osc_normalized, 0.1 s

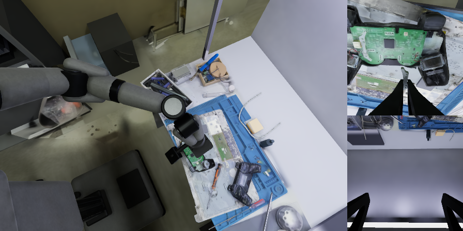R 280 -255 395, 78 0 -62, 1 100 0, 89. L 471 0 72, 20 -5 -98, -12 99 -7, 5. Camera 334 -75 746, 15 30 -94, 89 -45 0

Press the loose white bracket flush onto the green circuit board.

[0.000, 0.000, 0.000, 0.000, 0.000, 0.000, -0.98, -0.019, 0.014, -0.016, 0.000, 0.000, 0.000, 1.00]
